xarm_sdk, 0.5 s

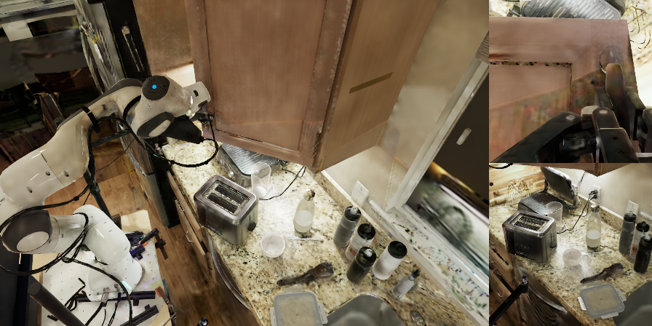R 441 161 603, 42 44 -80, -74 68 -2, 16. Camera 258 -706 1340, 24 63 -74, 93 -36 0
arm.set_servo_cartesian([440.8, 161.0, 602.6, -178.6, 37.2, -131.6])
arm.set_gripper_position(156)

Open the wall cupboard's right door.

arm.set_servo_cartesian([411.3, 120.4, 604.4, -180.1, 37.2, -126.5])
arm.set_gripper_position(1)
